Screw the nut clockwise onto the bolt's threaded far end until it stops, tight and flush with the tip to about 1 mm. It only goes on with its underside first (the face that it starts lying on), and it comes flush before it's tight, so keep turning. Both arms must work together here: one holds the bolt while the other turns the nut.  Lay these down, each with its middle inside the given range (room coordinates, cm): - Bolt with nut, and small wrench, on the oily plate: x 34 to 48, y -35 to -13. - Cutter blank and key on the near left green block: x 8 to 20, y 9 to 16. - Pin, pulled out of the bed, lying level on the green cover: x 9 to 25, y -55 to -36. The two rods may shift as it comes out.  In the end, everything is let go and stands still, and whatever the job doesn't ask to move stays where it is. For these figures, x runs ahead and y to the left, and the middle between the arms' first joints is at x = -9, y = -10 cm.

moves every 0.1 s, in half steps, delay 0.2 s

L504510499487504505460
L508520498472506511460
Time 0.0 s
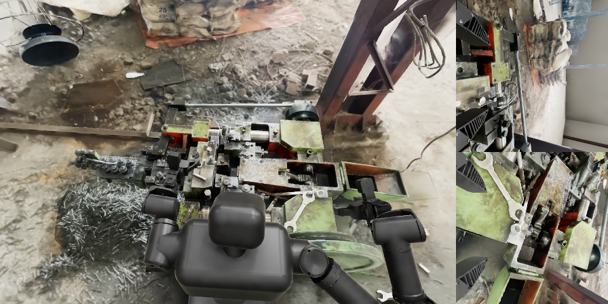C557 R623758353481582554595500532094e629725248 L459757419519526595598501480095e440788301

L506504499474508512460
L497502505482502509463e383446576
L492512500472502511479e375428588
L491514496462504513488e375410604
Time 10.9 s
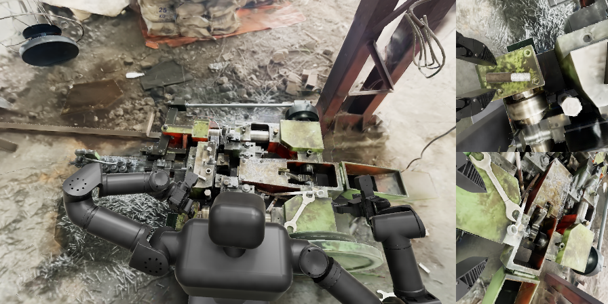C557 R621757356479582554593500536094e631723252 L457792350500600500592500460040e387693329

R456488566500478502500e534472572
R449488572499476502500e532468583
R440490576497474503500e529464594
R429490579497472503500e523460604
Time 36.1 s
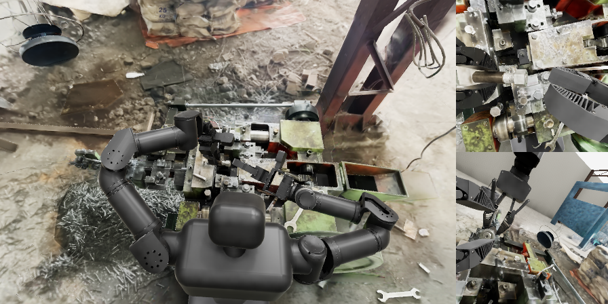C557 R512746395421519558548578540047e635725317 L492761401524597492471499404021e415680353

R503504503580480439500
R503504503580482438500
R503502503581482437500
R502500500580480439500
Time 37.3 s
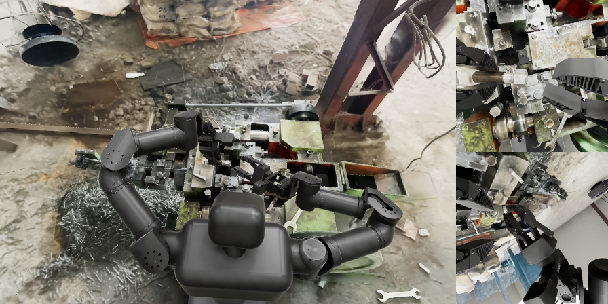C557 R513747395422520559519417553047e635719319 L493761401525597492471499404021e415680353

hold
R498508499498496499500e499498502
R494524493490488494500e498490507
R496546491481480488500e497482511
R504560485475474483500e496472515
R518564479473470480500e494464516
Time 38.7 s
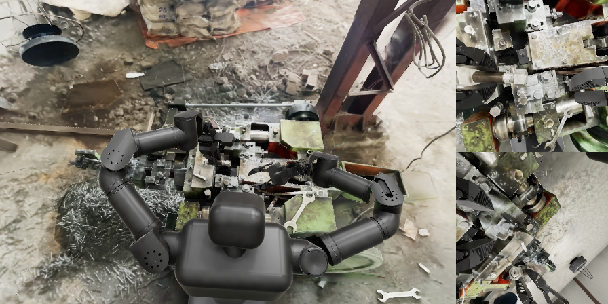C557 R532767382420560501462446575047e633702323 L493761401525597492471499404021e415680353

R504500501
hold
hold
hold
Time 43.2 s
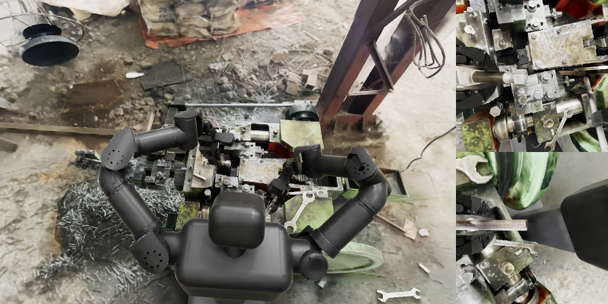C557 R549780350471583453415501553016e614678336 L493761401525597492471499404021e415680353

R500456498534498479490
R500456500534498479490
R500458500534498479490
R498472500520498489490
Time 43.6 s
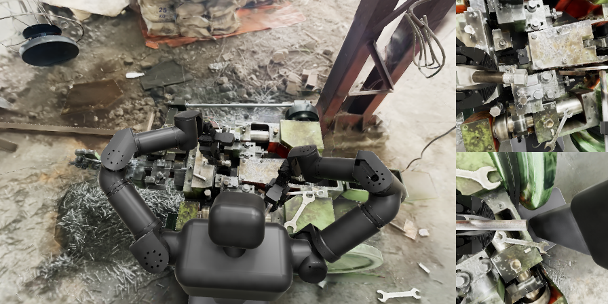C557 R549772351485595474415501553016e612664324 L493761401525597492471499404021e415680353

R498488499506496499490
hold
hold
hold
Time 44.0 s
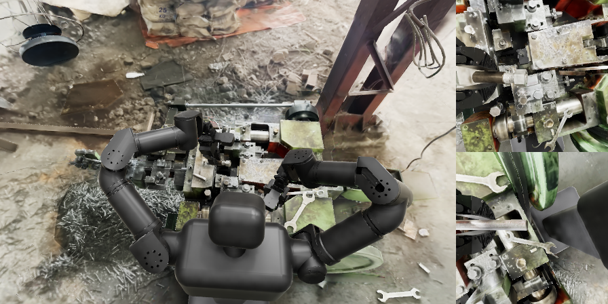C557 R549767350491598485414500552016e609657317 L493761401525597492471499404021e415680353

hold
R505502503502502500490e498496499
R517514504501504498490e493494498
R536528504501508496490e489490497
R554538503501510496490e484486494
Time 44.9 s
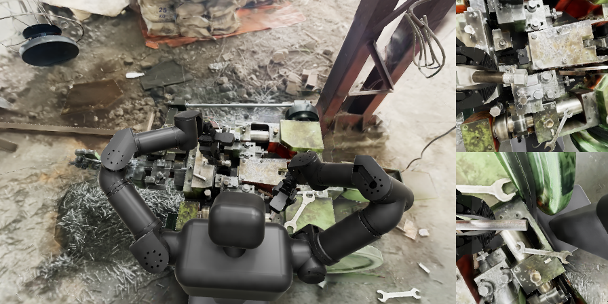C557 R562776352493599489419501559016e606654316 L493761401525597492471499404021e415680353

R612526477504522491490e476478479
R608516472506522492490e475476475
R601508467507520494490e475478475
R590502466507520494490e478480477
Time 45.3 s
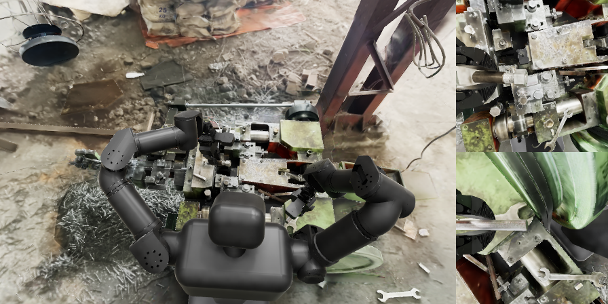C557 R583782349497600494428502570016e601649312 L493761401525597492471499404021e415680353

R574496468505518495490e480484478
R554494475505514497490e486488483
R531496484504508499490e491492490
R513498493e495496495
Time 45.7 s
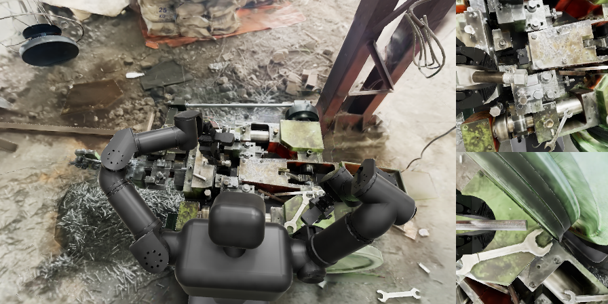C557 R600783344499600499438501578016e597646308 L493761401525597492471499404021e415680353

R503498497
hold
hold
hold
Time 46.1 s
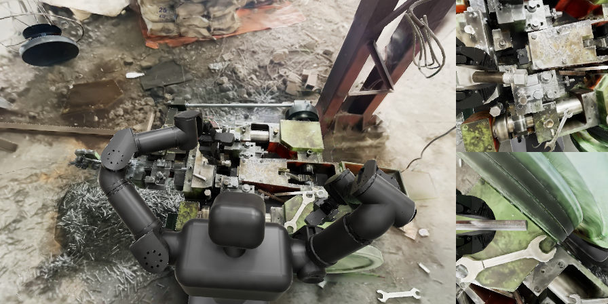C557 R602782342500600500439500580016e597645307 L493761401525597492471499404021e415680353

hold
R500512502
R500524502
R497532497
R495532495e528518516
R495530497e526520514
R495530497
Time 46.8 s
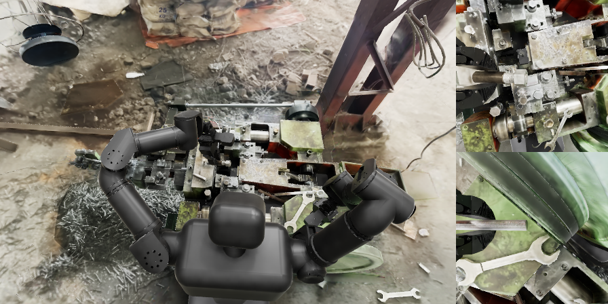C557 R603787342500600501440500580016e599647310 L493761401525597492471499404021e415680353

R497532497
R497530497
R495520497
R496510499500500500517
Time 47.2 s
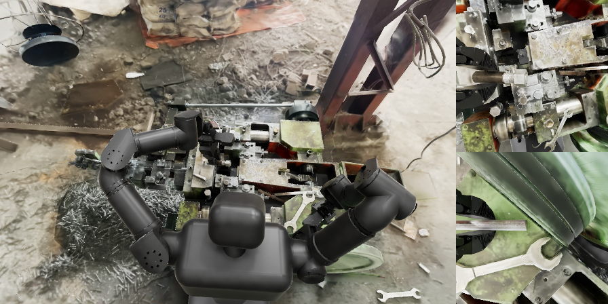C557 R603793342500600500440500580016e603651313 L493761401525597492471499404021e415680353

R496504499500500500517
R495502497498500500515
R495502495499500502506
R497502497
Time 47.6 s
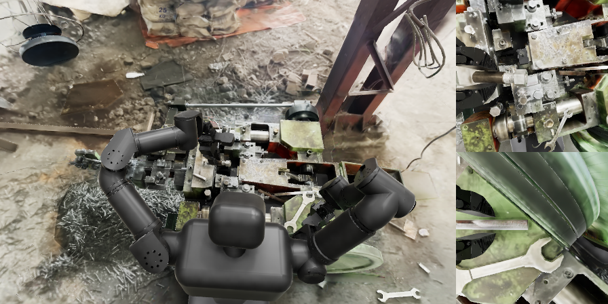C557 R603794343501600501440500580029e604652315 L493761401525597492471499404021e415680353

hold
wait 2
R500452498
R500402498
R506426509
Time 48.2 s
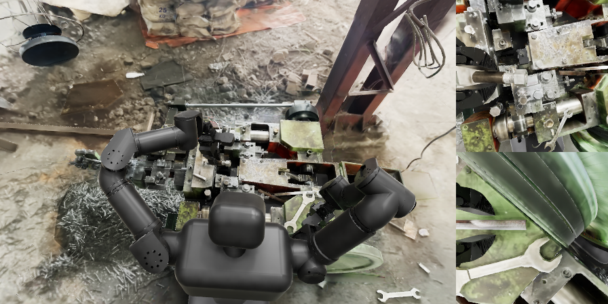C557 R602793342499600499439500580032e603652314 L493761401525597492471499404021e415680353

R506476509
hold
hold
hold
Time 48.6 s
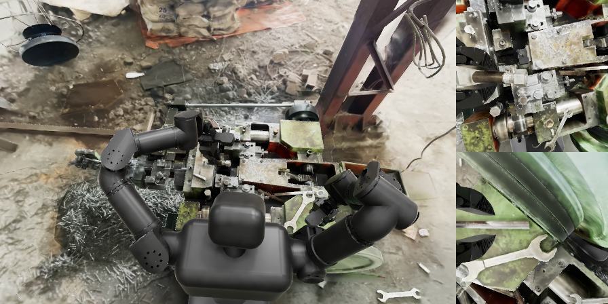C557 R602782342499600500439499580032e598645306 L493761401525597492471499404021e416680354

L504508509503500503490e510504508
L520530532505500511490e541516531
L546560555509502520490e581536561
L579586561510504522490e615562575
L611602549509504520490e635584572
L632606526508504515490e641600556
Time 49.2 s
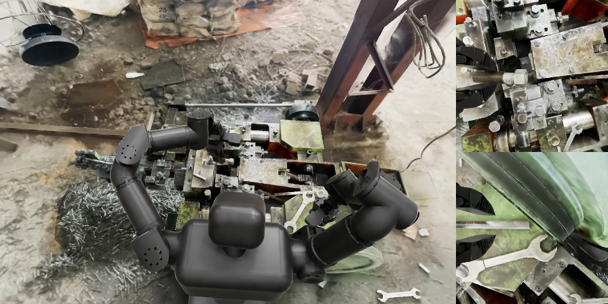C557 R602782342499600500439500580032e598645306 L498768410514599498470502405021e427685360

L638600500504502507490e630604534
L616582484e605590516
L576552482e565558505
L531522491e525524500
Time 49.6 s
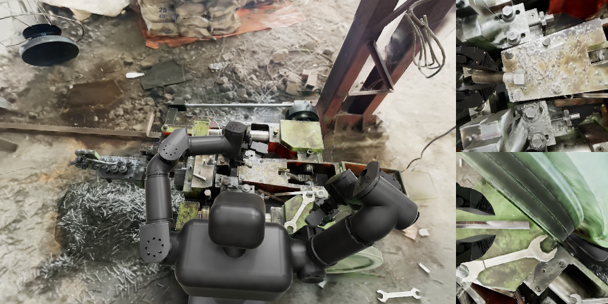C557 R602782342499600500440500580032e598645306 L523787415505600504468505405021e452702371

L506504501
hold
hold
hold
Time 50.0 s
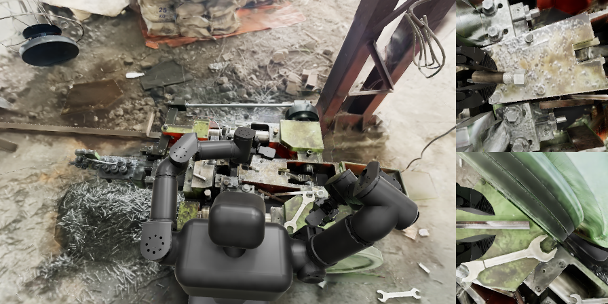C557 R602782342499600500440500580032e598645306 L530792413505600503468504405021e459709371

hold
L500530500
L500560500
L499568496
L499538496500500500515
L500512498502500500515
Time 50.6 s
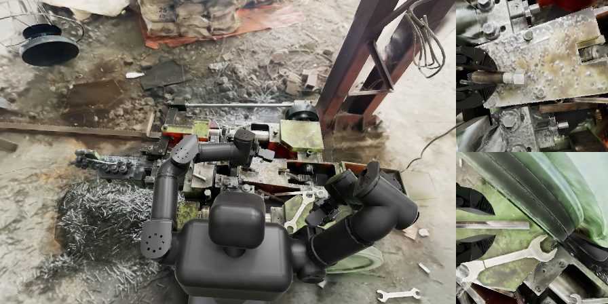C557 R602782342499600500440500580032e598645306 L530799413505600503468505405022e460712371

L499508496500500502513
L498504499500500502506
hold
hold
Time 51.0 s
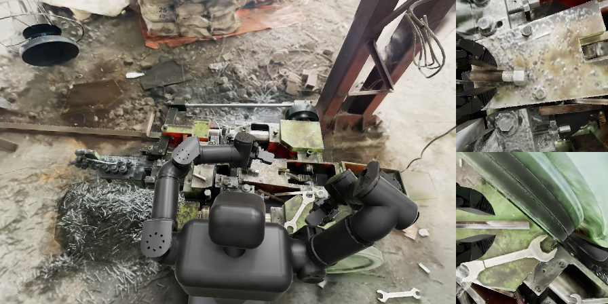C557 R602782342499600500440500580032e598645306 L530802413505600504469505405034e460714371

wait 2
L492452500
L484404500
L485374508e467436498
L485376506e472438494
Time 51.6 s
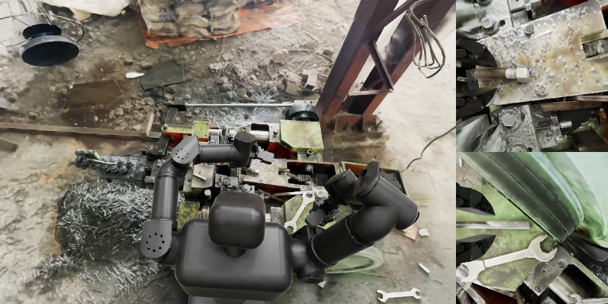C557 R602782342499600500440500580032e598645306 L528797412504600503468504405035e459711371

L495426503
L501472504
L501500496
L501500496
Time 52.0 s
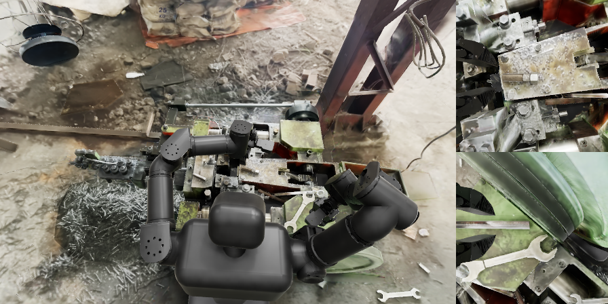C557 R602782342499600500440500580032e598645306 L526778414505600505469506405035e454701371

hold
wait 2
L484498504500502502500e487494499
L444496514503506505500e460478495
L390492522509508510500e421458488
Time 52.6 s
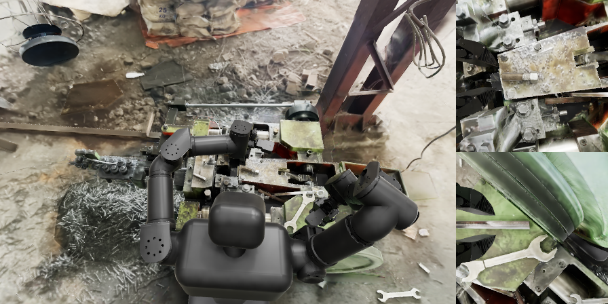C557 R602782342499600500440500580032e598645306 L526778413504600504468505405035e453700370

L345492515510508514500e391444475
L324496489503510514500e373440459
L324502460496510509500e367446442
L346508434492508502500e372458432
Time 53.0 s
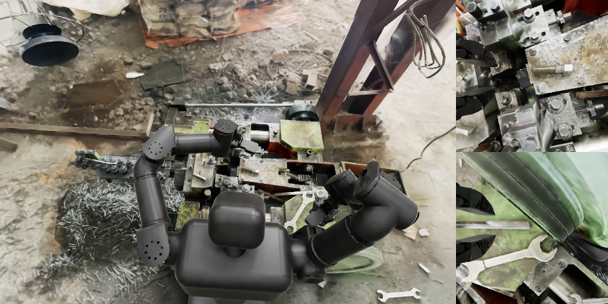C557 R602782342499600500440500580032e598645306 L502777415498600508462507408035e437693367

L382512420489508497500e388472430
L421514420490506492500e415484438
L458508446494504493500e449492461
L484502477e480498484
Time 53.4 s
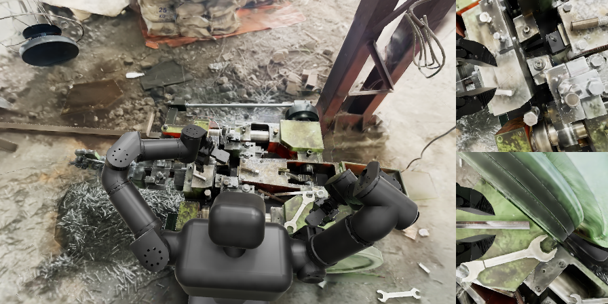C557 R602782342499600500440500580032e598645306 L474779402498600502457501410035e414686355

L499500496
hold
hold
hold
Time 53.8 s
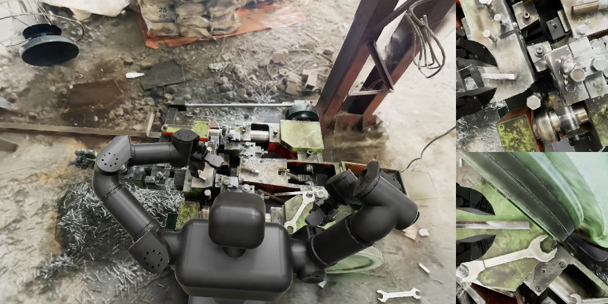C557 R602782342499600500440500580032e598645306 L471780397500600500455500411035e408685351

hold
L499530502
L497560503
L493574498
L495554497
L498526499498498500465
L500506500498498500465
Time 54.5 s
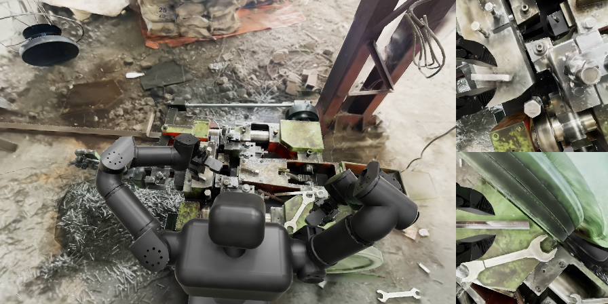C557 R602782342499600500440500580032e598645306 L470790398500600501455501411035e409689353

L500500502498500500474
L500500500500500500490
L500500502500500500490
L500500500500500500490
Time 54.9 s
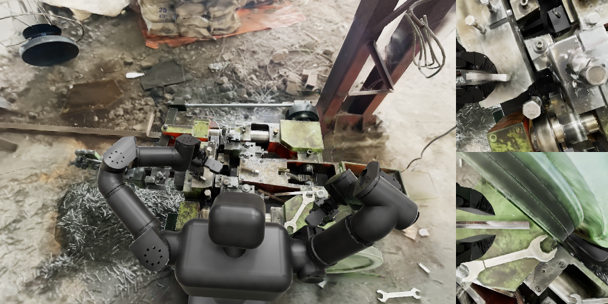C557 R602782342499600500440500580032e598645306 L470792397500600500456500410011e409690353

L494454491
L489406482
L494426493
L500474502
hold
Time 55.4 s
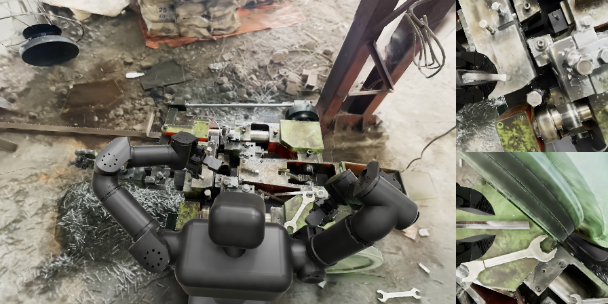C557 R602782342499600500440500580032e598645306 L469782395500600499456499410011e407686350

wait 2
L492508475500484500490
L485516454500468500490
L484518442500466500490
L484518444500466500490
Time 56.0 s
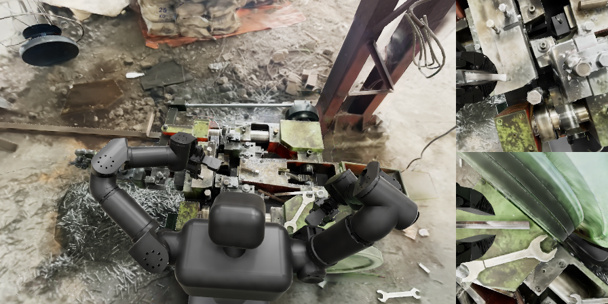C557 R602782342499600500440500580032e598645306 L467782392500600500464500407011e405686348

L484518444500466500490
L487518446500468500490
L487518446498468500490
L487518448500466498490
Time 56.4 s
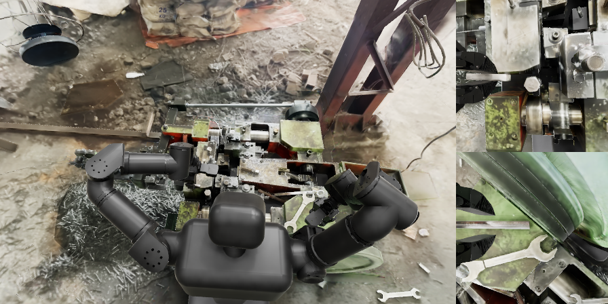C557 R602782342499600500440500580032e598645306 L463786381500600500490500401011e402690347

L488518449500464498490
L487518448498464499490e490504492
L486522452500464498490e490486484
L479524456502464501490
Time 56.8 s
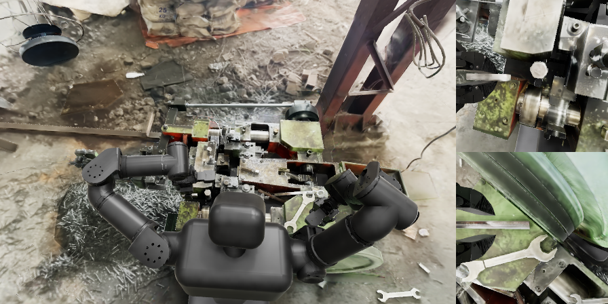C557 R602782342499600500440500580032e598645306 L460790369500600500515500401011e398697347

L484544469500476502490
L491562482498488500490
L494562483498494500490
L495536489498498500517
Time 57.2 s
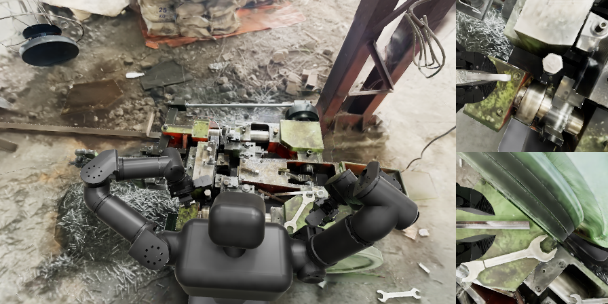C557 R602782342499600500440500580032e598645306 L458797362500600501535501406011e396697344

L499512494498500499517e502496501
L502502500500500498515e502490501
L500498502500500500507
hold
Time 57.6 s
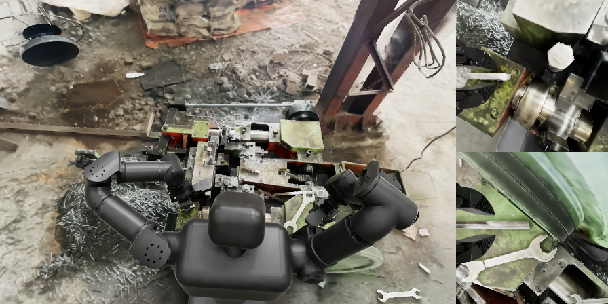C557 R602782342499600500440500580032e598645306 L457803360500600500537499407023e396700345

hold
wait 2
L500452500
L500402500
L502426510
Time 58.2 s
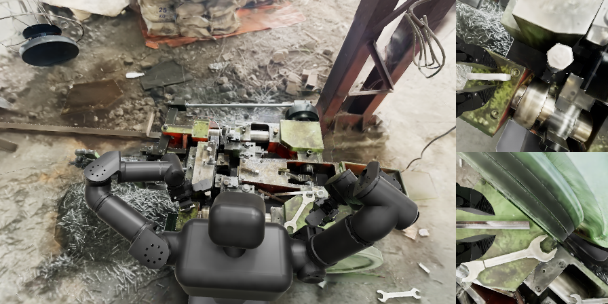C557 R602782342499600500440500580032e598645306 L457802360500600499537499407027e396699345

L502476510
L500500498
L500500498
R497500505e497500503
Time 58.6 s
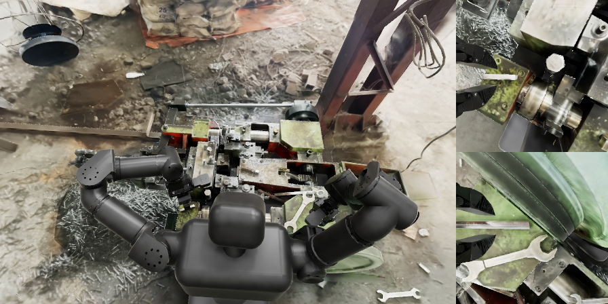C557 R602782342499600500440500580032e598645306 L457791361500600500537500407027e396693342

R489502515501498498500e494500510
R476504530503496497500e491502521
R458508541505494497500e487502530
R446512548506494499500e483504539
R430514550506492499500e480508546
